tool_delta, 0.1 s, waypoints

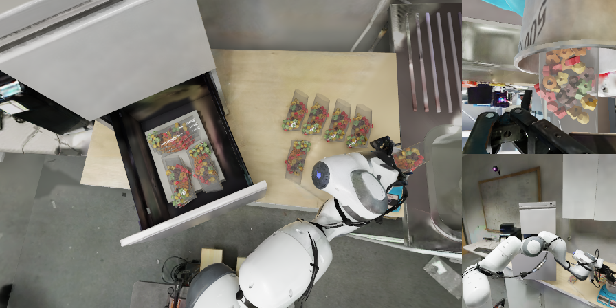R 439 809 176, 85 48 21, -23 -3 97, 88. Camera 952, -11 96 25, 99 11 0

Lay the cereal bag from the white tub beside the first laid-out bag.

R495496463502496485500
